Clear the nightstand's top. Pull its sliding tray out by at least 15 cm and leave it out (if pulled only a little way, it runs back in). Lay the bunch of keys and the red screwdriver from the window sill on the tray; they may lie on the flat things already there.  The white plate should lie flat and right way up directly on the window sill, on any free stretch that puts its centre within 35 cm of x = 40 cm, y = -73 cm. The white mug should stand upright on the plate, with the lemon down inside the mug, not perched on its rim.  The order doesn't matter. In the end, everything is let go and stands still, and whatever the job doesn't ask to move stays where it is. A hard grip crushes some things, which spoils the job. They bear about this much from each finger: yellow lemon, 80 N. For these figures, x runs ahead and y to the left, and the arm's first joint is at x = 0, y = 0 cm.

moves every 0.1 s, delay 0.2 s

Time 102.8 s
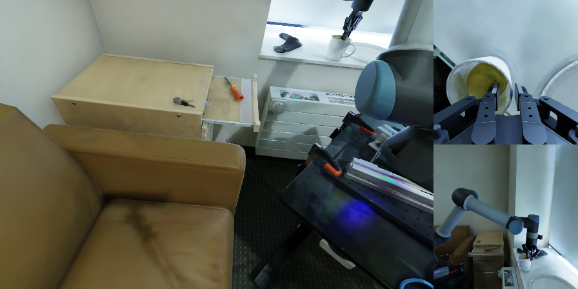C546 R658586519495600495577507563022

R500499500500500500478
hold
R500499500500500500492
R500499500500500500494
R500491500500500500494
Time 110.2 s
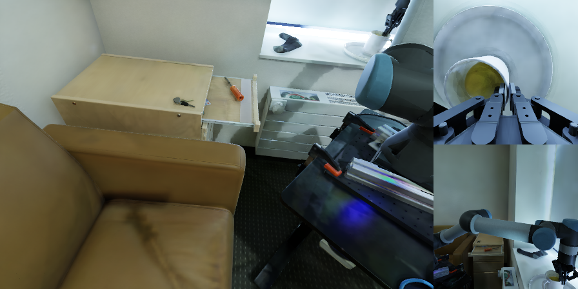C546 R719585538493600497591508540006

hold
hold
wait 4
R501500500500500500539
R501500500500500500539
R501485500500500500539
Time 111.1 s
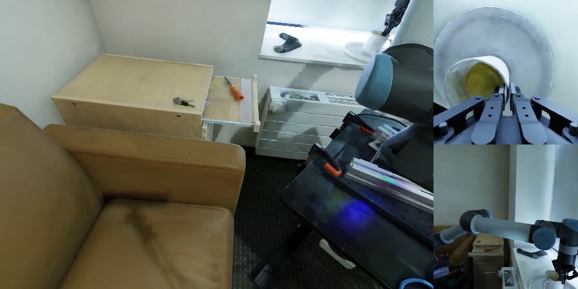C546 R718585538493600497591508540006

R500471499500500500539
R489456487500500499526
R478444476500500499511
R465439462
R456438452
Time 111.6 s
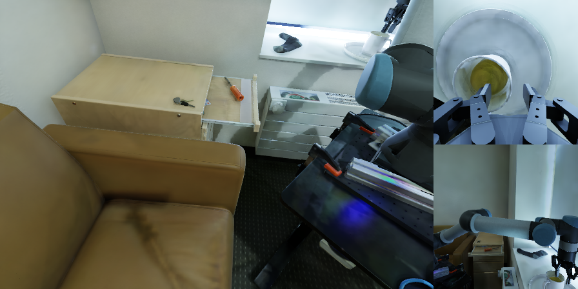C546 R716576536493600497591508540045

R463453460
R459454456
R457454453501499499500
R452451448
R448447443
